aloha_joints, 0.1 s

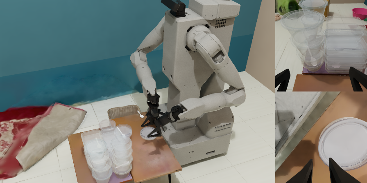R joints -32 -27 89 106 49 -42 79, 251 58 73, -2 1 -100, 76 65 -1, 25. L joints -37 7 12 -128 10 24 4, 406 319 263, 93 3 -37, 2 -100 -1, 89. Camera 881 1503 1408, -28 -78 -56, -94 34 0
[-0.642, 0.114, 0.201, -2.236, 0.169, 0.415, 0.078, 0.99, -0.551, -0.474, 1.548, 1.855, 0.859, -0.736, 1.372, 0.28]

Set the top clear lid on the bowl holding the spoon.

[-0.642, 0.114, 0.201, -2.236, 0.169, 0.415, 0.078, 0.99, -0.538, -0.473, 1.559, 1.839, 0.868, -0.738, 1.346, 0.28]
